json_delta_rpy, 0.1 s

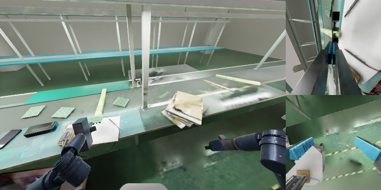R 385 -423 100, 31 1 -95, 1 -100 -1, 92. L 520 355 144, 85 23 -48, -46 -13 -88, 2. Base. Camera 149 1 675, 80 0 -61, 0 -100 0

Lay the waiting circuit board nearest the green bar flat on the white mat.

{"left": {"position": {"x": -9.0, "y": -7.6, "z": -17.1}, "rotation": {"roll": -0.3, "pitch": 0.5, "yaw": -0.1}, "grip": 0.00}}
